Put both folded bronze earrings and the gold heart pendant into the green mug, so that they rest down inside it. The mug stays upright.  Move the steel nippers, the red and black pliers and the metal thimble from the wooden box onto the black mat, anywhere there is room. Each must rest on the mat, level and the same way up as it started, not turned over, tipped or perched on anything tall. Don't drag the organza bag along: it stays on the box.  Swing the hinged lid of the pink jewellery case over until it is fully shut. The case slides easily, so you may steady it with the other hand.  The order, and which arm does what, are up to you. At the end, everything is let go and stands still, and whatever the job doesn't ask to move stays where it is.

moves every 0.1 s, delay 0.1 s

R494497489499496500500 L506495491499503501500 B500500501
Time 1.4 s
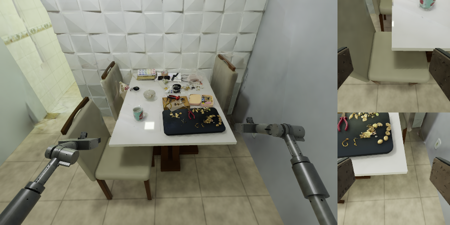C539 R609663420501567574600500498078e613626272 L395672401500565576600498502078e391628252 E500539

R489494479498492498500 L512488483498507501500
R483492467497488498500 L517483474497510501500
R478490458496484498500 L521478467496512502500
R475487451496482498500 L525475460495514503500
R473487446496480497500 L530472455495516503500
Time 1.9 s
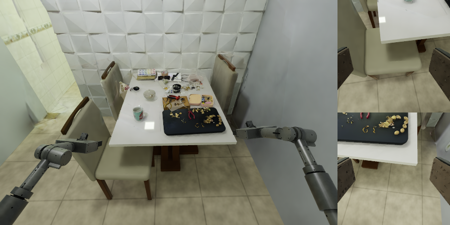C539 R600658404487570570598499519078e619627262 L404664389511569571599500485078e386627246 E500539

R472486445495480497500 L530472454495517503500
R472486444495480497500 L530472455494517503500
R472487444496480497500 L530472455494516503500
R472487444495480497500 L530472455495516503500
R472486444495480498500 L530472455495517502500
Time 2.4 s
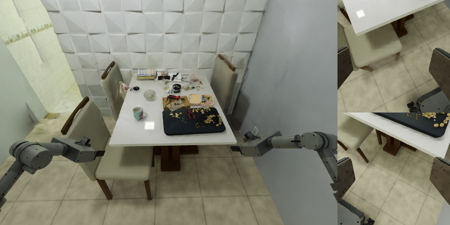C539 R584650374466576555584498554078e630625249 L421648365527577558590502456078e377624241 E500539

R474486446496480498500 L529472456495516503500
R478489453496483497500 L525476463496514503500
R481491460497486497500 L522480470497512502500
R486493471498489498500 L516485478498508501500
R491496480498492499500 L511489485498506501500
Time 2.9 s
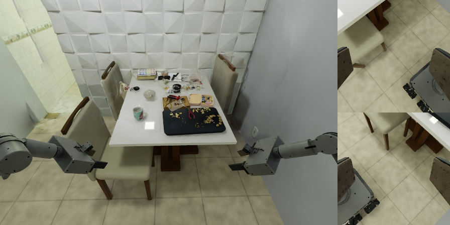C539 R571643348454581537563500578078e637622245 L434636344536583543576500435078e373623244 E500539

R494497488499495499500 L507493490499504501500
R497499492500497499500 L505495494500503500500
R499500496 L502498496
hold
hold
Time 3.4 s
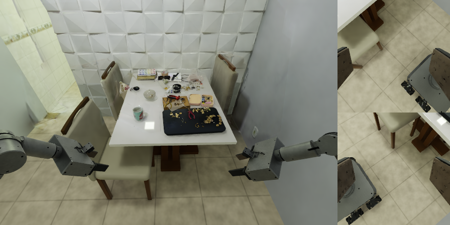C539 R569642343452581533558500582078e639622245 L437633341538584540573500431078e373623247 E500539

hold
B504497500
B509495500
B513493500
B516491501
B516490501
B516490501
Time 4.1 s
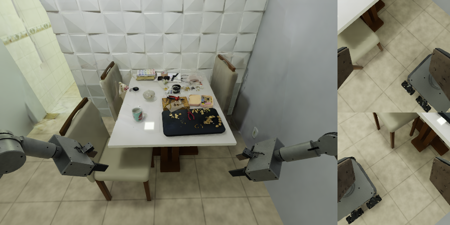C539 R566642341453581534558500581078e635622242 L435633340538584539572500430078e369623247 E500539

B516490500
B516490500
B516490500
B516490501
B516490501
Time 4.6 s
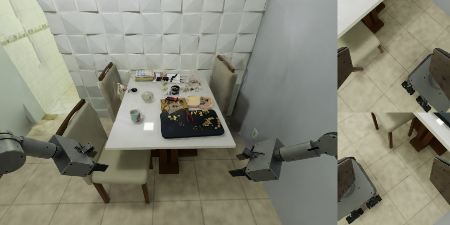C540 R569646342453581534558500581078e637626243 L437637341538584539572500430078e371626248 E500539

B516490501
B516490500
B516490500
B516490500
B516490501
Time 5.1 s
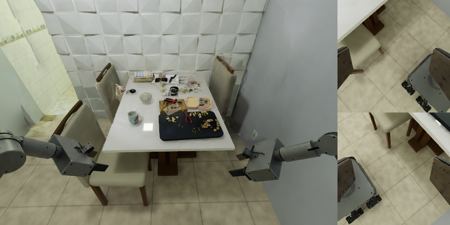C539 R565643337452581533558500582078e635623238 L433634335538584539572500431078e368624241 E500539

B516490501
B516490500
B516490501
B516490501
B516490501
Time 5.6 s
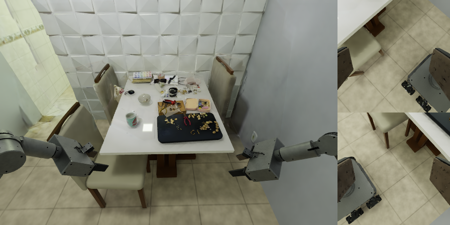C539 R567642340453581533558500582078e636622241 L436633338538584539572500431078e370623245 E500539

B516490501
B516490500
B516490500
B516490501
B516490501
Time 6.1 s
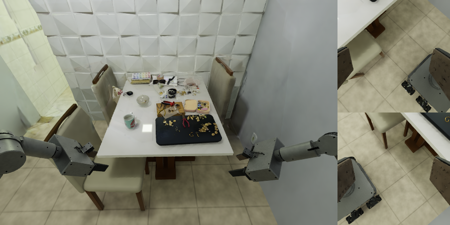C539 R564643345453581534558500581078e632623245 L432634344538584539572500430078e366624251 E500539

B516490501
B516490501
B516490501
B516490500
B516490500
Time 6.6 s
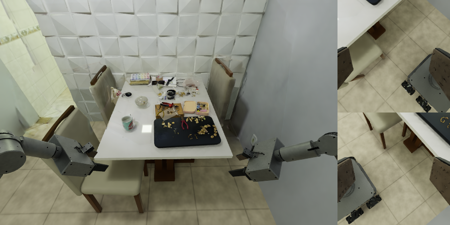C539 R565642340453581534559500581078e633622240 L433633339539584539571500430078e367623247 E500539

B516490501
B516490501
B516490501
B516490501
B515490500
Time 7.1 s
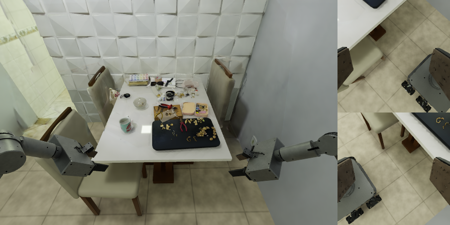C539 R565646340453581533558500582078e635626241 L434637338538584539572500431078e368626245 E500539

B515490500
B516490501
B516491501
B516490501
B516490501
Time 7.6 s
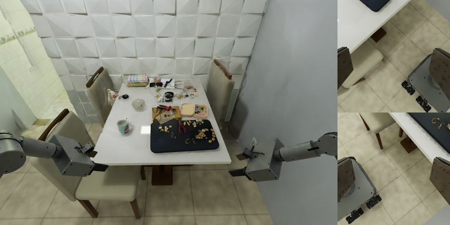C539 R564645341453581534558500581078e633624242 L433636340538584539572500430078e367625247 E500539

B516490500
B516490500
B516490501
B516490501
B516490501
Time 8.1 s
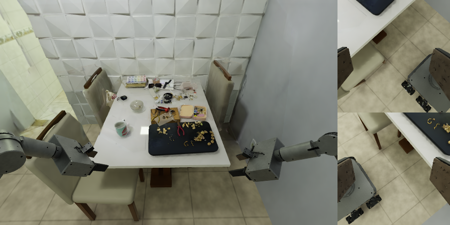C540 R569639343452581533557500582078e639619245 L437631341538584539572500431078e372620248 E500539

B516490500
B516490500
B516490501
B516490501
B516490501
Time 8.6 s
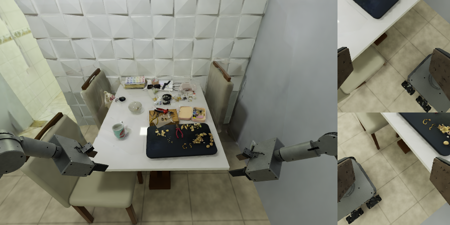C539 R566642342453581534558500581078e635622243 L434634342538584539572500430078e368623249 E500539

B516490501
B516490501
B516490501
B516490500
B516490500
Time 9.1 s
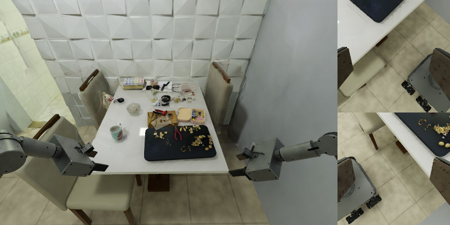C539 R566642341453581534558500581078e635622242 L435633341538584539572500430078e369623248 E500539

B516490501
B516490501
B516490501
B516490500
B516490500
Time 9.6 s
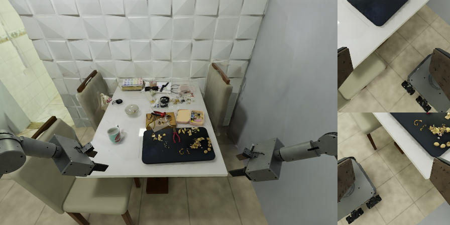C539 R567643341452581533557500582078e637622243 L435634339538584540572500431078e370623245 E500539

B516490501
B516490501
B516491501
B516491501
B516490501
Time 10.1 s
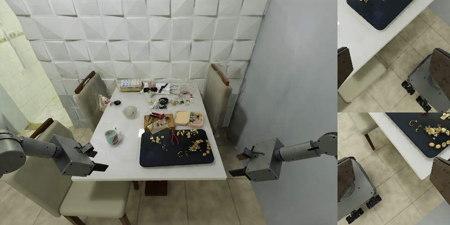C538 R566643343452581533557500582078e637623245 L435634341538584540573500431078e370624247 E500539

B516490501
B516490500
B516490500
B516490501
B516490501
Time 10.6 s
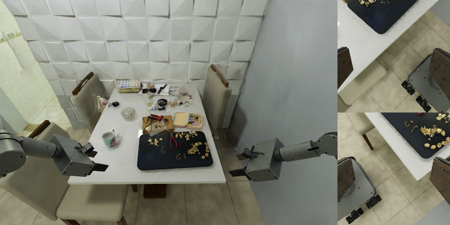C540 R565645340453581534559500581078e633625241 L434636340539584539571500430078e367626247 E500539

B516490501
B516490501
B515490500
B516490500
B516490501
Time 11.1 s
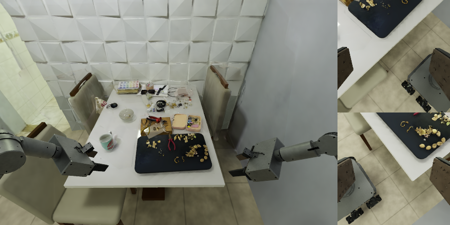C539 R566646340453581534559500581078e634626240 L435637340539584539571500430078e368627248 E500539

B516490501
B516490501
B516490500
B516490500
B516490501
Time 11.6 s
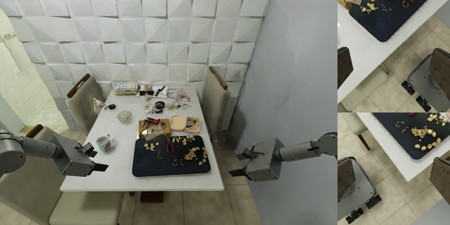C539 R567641337453581534559500581078e634621237 L435632338539584539571500429078e368622246 E500539

B516490501
B516490501
B516490501
B516490501
B516490501
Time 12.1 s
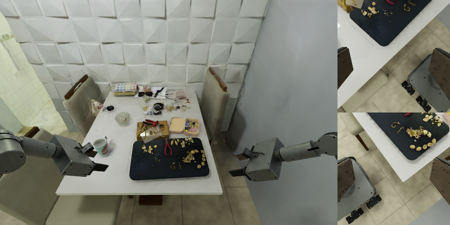C539 R560642342453581534558500581078e628622242 L428633341538584539571500430078e362623249 E500539

B516490501
B516490500
B516490500
B516490501
B516490501
